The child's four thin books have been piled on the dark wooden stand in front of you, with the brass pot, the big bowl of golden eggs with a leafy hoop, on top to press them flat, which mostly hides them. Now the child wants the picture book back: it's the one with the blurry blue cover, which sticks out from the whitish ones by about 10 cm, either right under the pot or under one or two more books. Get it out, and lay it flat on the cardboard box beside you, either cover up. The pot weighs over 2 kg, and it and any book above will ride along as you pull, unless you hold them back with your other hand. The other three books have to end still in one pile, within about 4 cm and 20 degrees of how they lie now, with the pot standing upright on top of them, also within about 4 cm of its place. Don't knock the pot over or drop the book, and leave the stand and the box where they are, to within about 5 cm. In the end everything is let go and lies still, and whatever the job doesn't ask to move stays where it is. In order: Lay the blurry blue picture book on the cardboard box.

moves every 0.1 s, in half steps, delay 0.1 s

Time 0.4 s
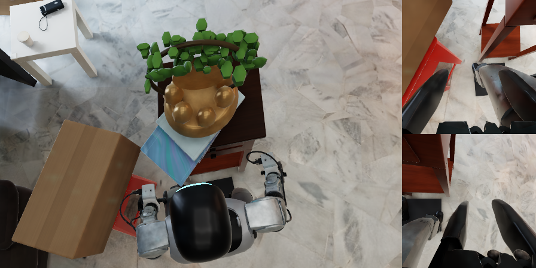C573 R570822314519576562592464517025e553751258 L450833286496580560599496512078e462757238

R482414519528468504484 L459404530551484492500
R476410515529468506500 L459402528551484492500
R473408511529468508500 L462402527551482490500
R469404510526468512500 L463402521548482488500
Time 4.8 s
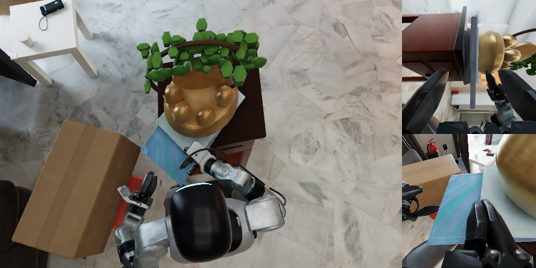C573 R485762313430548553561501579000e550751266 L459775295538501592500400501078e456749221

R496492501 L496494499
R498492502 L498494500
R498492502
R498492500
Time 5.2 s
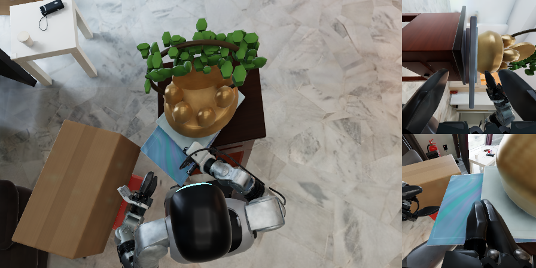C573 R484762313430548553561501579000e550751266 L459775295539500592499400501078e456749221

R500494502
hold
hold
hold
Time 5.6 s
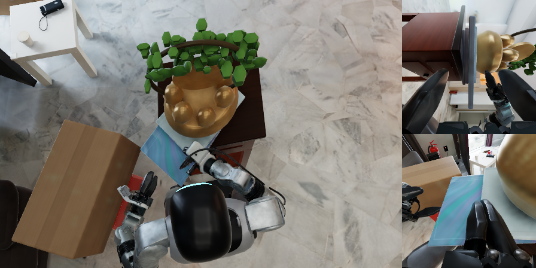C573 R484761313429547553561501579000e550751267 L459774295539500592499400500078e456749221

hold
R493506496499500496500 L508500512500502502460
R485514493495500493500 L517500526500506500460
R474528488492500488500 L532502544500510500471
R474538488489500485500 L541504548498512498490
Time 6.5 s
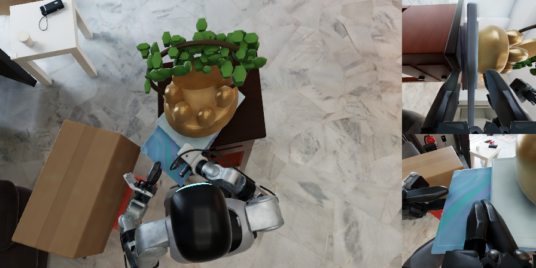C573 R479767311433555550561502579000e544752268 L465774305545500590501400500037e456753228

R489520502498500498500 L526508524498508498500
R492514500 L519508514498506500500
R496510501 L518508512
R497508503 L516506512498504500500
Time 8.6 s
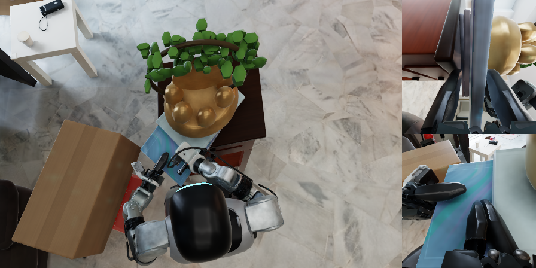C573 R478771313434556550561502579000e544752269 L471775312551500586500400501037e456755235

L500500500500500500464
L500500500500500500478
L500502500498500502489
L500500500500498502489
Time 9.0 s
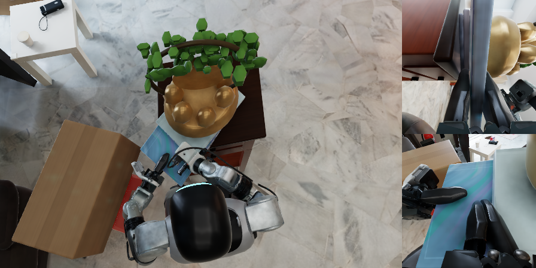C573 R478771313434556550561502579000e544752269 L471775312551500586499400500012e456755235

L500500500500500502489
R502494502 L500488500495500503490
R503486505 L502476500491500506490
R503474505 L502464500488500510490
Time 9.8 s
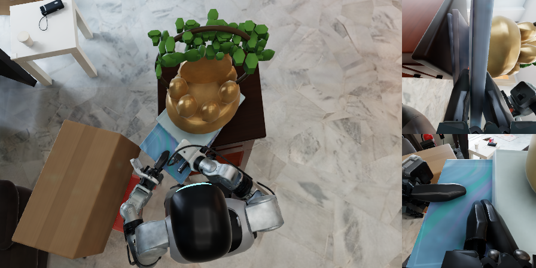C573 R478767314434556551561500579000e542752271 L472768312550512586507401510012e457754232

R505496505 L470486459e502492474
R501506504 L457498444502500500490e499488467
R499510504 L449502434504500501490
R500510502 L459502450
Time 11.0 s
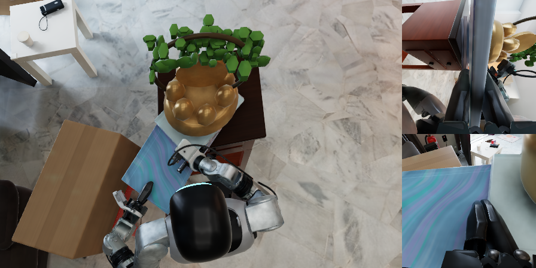C573 R477768314432554549560503580000e543751271 L459769286548510587505400508012e456746216

R508516502499502494500 L461498434502488500490
R509516504499504494500 L461500432502488500490
R510518502499502494500 L459500424502488500490
R510518502499502494500 L464498437502490500490
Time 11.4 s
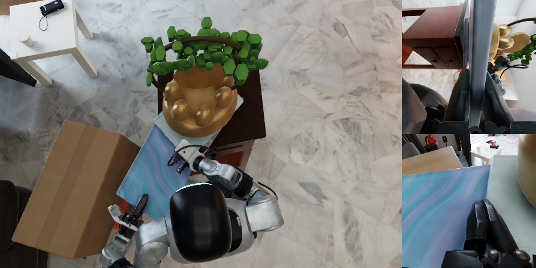C573 R477768315432553550560502580000e543751270 L455770275545508589504400507012e457742210

R510518500497502493500 L466498438502488502490
R512518501497504493500 L469498436502488500490
R512518501497504493500 L472498441500490500490
R511518498497502493500 L474498447500492500490
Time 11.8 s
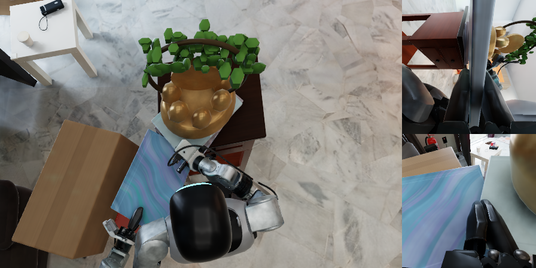C573 R477768315432553550560502580000e543751270 L451770266541507591503400506012e457737207

R509518496497502493500 L478496450500492500490
R507516495497500495500 L479496453500492500490
R505512495 L483494457500492500490
R505510495 L484494462498494500490
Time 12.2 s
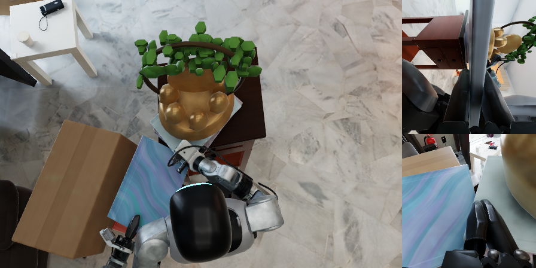C573 R477769315432553551561502580000e544752270 L449770260538506592503400506012e456735206

R505510495 L483494464498494502490
R505510497 L484494468498494500490
R505510497 L486494470
R505510497 L486494470e488476489
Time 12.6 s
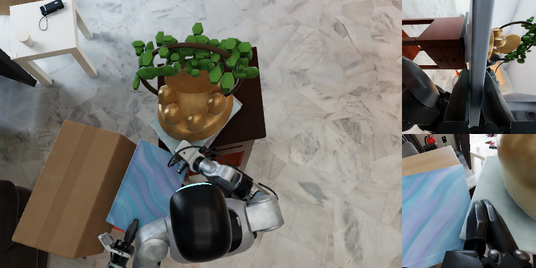C573 R477769314432553550560502580000e544752270 L448771258537506593503400506012e456734205

R505508497 L486492468e488474489
R503508497 L486494470500494502490
R503508497 L487494475500494502490
R503506497 L488492479
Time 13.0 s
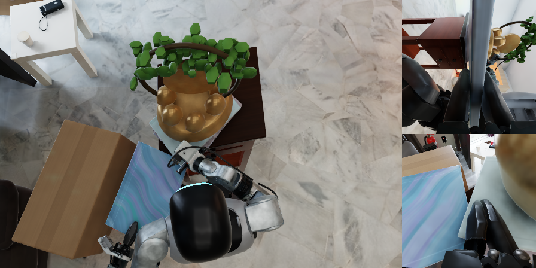C573 R477769314432553550560502580000e544752270 L448771256536506593502400506012e455733205

R502506498 L488490481
R502506498 L488490481
R502506498 L488492481
R502506498 L488492481
R502506498 L487492483
R502506498 L487492483
R502506498 L487492483
R501494496 L487492483
R497482493497502495500 L487490483
R482480478495500495500 L487492483
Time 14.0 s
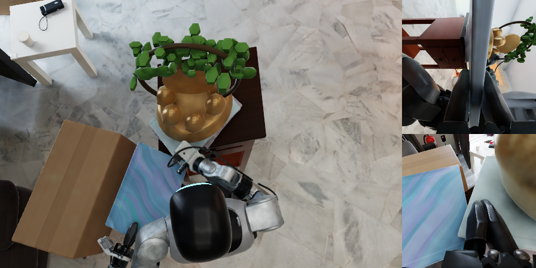C573 R477769314434555551561501579000e543752270 L448771255536506593502400506012e455733205

R480484479e475502501 L487492483e499490494
R481486484e491498506 L487492483e499490494
R486486491501496506500e503496513 L487490483e499490494
R485486493501496506500e505496515 L487490483e499490494
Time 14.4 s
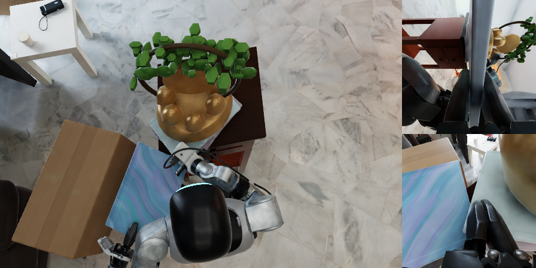C573 R477769312437559551563499578000e540752270 L448771255536506593502400506012e455733204

R471482482499496506500 L487492483
R471482482499496506500e484500507 L487492483e499490494
R475484484 L487492483
R487486495e496498509 L487492483e499490494
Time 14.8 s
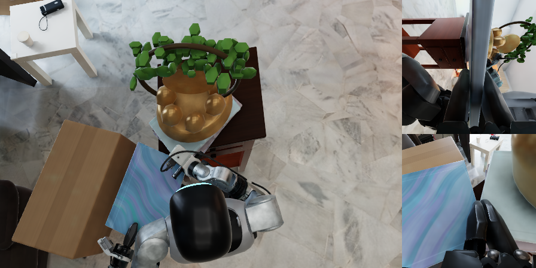C573 R475769310437560549561500579000e539752271 L448771255536506593501400506012e455733204

R486484497e497496512 L487492483e499490494
R479488491501498504500 L487492483
R479488491e492498509 L487492483e499490494
R484488497e497496512 L487492485e499490494
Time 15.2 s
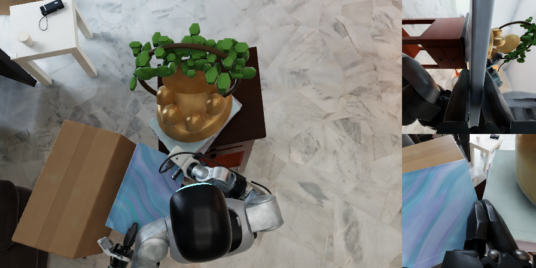C573 R474769309438561549561499579000e539751272 L448771255536506593501400506012e455733204

R481490492 L487492483
R481490494501500506500e496498507 L487492485e499490494
R478490489499500506500 L487492485
R481488494499500506500e494498509 L487492483e499490494
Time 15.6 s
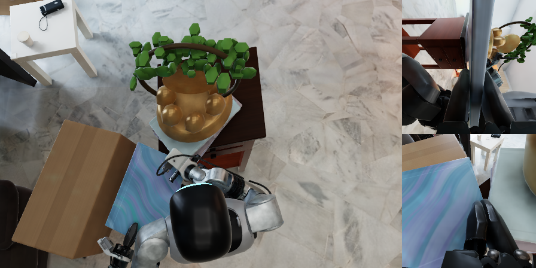C573 R472770307438562549561499579000e538751272 L448771255536506593501400506012e455733204

R479488491499500506500 L487492483
R485494495501498506500 L487492485
R486500497500500508500 L487492485
R489502502502500509500 L487492485
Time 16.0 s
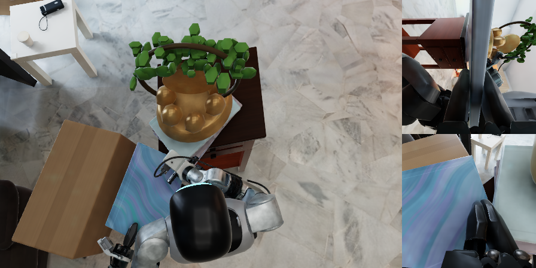C573 R471771306438563548561499579000e538751273 L448771255536506593501400506012e455733204

R491500504503500507500 L487492485
R494498507503500507500 L487492485
R496494507501502506500 L487492485
R497494505 L487492485
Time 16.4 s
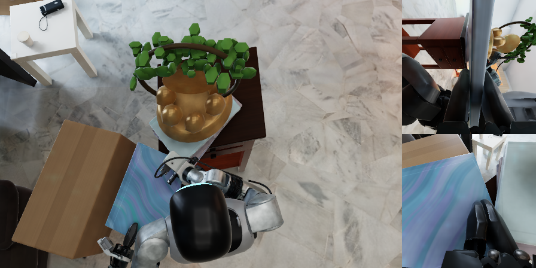C573 R470773306437562547560500580000e539751273 L448771255536506593501400506012e455733204

R497492503 L487492485
R497492503 L487492485
R497492503 L487492485
R497492503 L487492485
R497494503 L487492485
R497494503 L487492485
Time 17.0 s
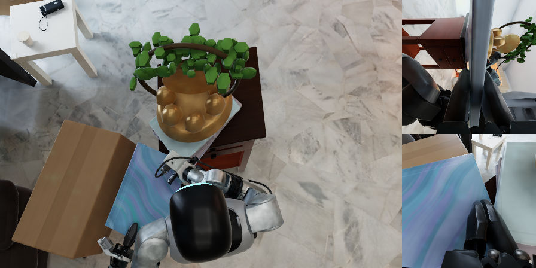C573 R471773306437561548561500579000e539751273 L448771255536506593501400506012e455733204

R497494503 L487492483
R498496502 L487492485
L487492485
L487492485
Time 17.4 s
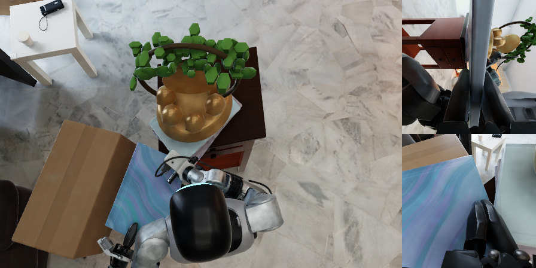C573 R470773306437561548561501579000e539751273 L448771255536506593501400506012e455733204

R502502502 L487492485
R505508505 L487492485
R512510511 L487492485
R517508516 L487492485
R523510519 L488492481
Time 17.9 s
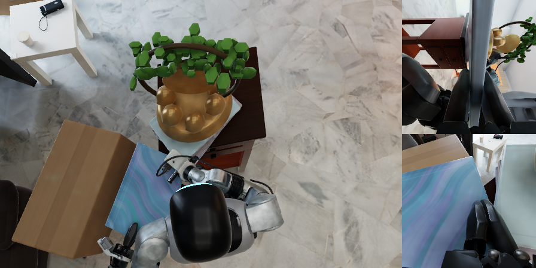C573 R470773307435559547560503580000e541751273 L448771255536506593501400506012e455733204

R528510524503502495500 L486492479
R531512527504504493500 L482492470499492504490
R532514531504508491500 L479492463499490504490e492476490
R531518529504510491500 L477490456499486504490e494474489
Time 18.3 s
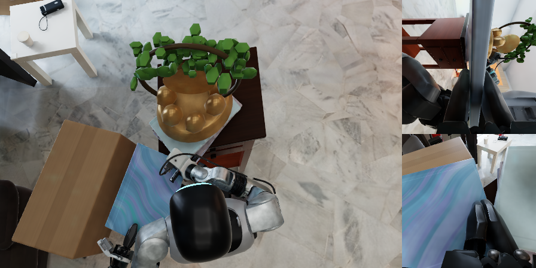C573 R471772307432558544558505582000e543750274 L447771253535508593502400507012e455732204

R524520520504506491500 L480486461502484500490
R514516509504502493500 L485484474508486500490
R515516507502502492500 L487488475504488499490
R515518505502502492500 L487486475504488501490
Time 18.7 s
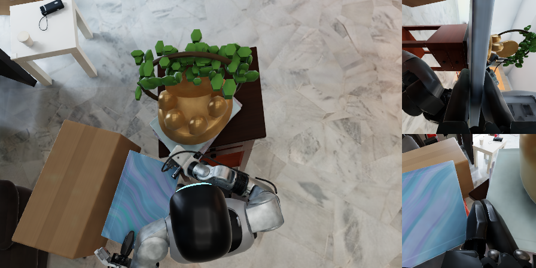C573 R473773310433557547560504580000e544750275 L445771249529509595502400508012e455730203

R515518505500502492500 L487486477504488501490
R515518505500504490500 L487484477504488501490
R515518505500504490500 L487484483504490501490e495484495
R513516505502504492500 L488484481503492503490e493482494
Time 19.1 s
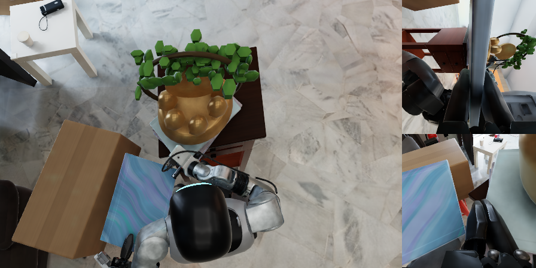C573 R473773310433557547560504580000e544750275 L444771246525508597501400508012e456729202

R513516505502502492500 L487486483504492501490
R513516505500502492500 L488488479502490500490
R514518503500502492500 L488486481502490500490
R514516503500502492500 L491486484502494502490
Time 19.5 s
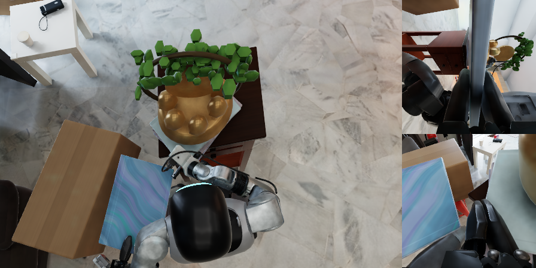C573 R473773310433557547560504580000e544750275 L443770245521508597501400508012e455728202

R512516503500502492500 L493488486
R514516503500502492500 L492488488
R514516503500502492500 L492488488
R512516503500502492500 L492488488
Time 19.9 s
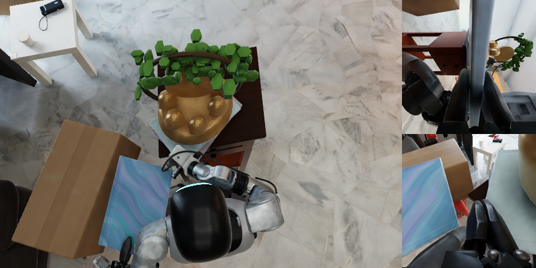C573 R473773310433557547560504580000e544750275 L443770244520508598501400508012e455728202

R512516503500502492500 L491490492
R514516503500502492500 L493494496
R514516503500502492500 L495496497
R512516503500502492500 L497498497
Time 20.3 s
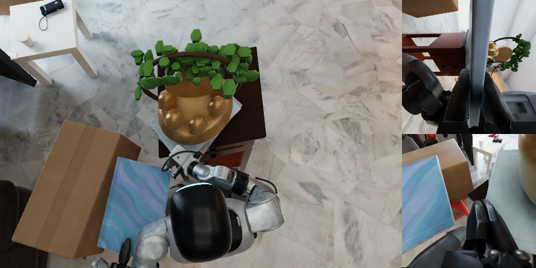C573 R473773310433557547560504580000e544750275 L443769243519507598502400507012e456727201

R512516503500502492500
R514516503500502492500
R514516503500502492500
R512516503500502492500
R514516503500502492500
R514516503500502492500
R512516503500502492500
R512516503500502492500
R514516503500502492500
R514516503500502492500
R514516503500502492500
R512516503500502492500
R512516503500502492500
R514516503500502492500
R514516503500502492500
R514516503500502492500
R508508500502502492500 L485500513502486498490
R502502498501502494500 L468504524502474498490
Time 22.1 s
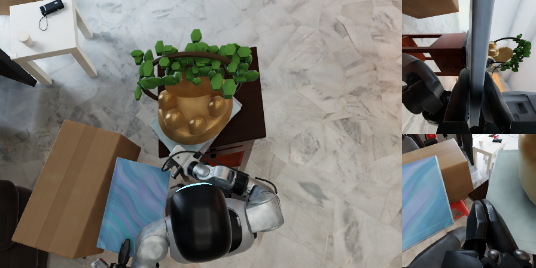C573 R473773310433557548560504580000e544750274 L442769243519508598502400508012e456727201

R499490494505500497500 L449512538502460498490
R494478491506498501500 L442526543494454499490
R499468485507496506500 L436530543492452498490
R500460482508494512500 L434528543492452498490
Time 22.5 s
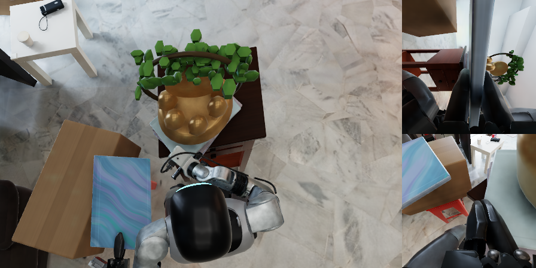C573 R473772310435558549561500580000e544750274 L434769249496503600500400503012e459731202

R508460481507494514500 L429530544492452498490
R514462481506494511500 L427530546493452496490
R520466484506494511500 L423528547493452496490
R520470484504494511500 L427526544493458496490e530556541
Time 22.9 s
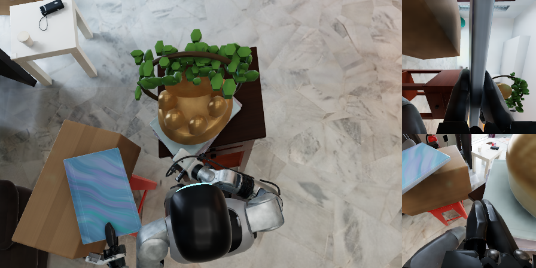C573 R476767308432553550559499581000e548750273 L423773257469503595499400503012e464737205

R515476489504496511500 L444522533493468496490e528550541
R508478491502496511500 L454524525490472498490
R508482493502498509500 L463530519488474497490
R509486496503498507500 L467530520491474496490
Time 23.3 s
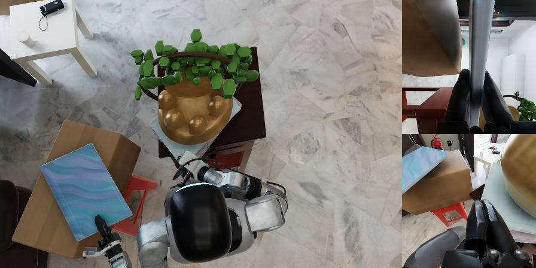C573 R479764306429549550557500582000e552749271 L413776262449503586498400502012e468745212

R505488497501498506500 L474522515493482496490
R500490498 L485524511493488494490e513524534
R498490500 L492524510495490495490e513524534
R498492498 L495532505491492494490
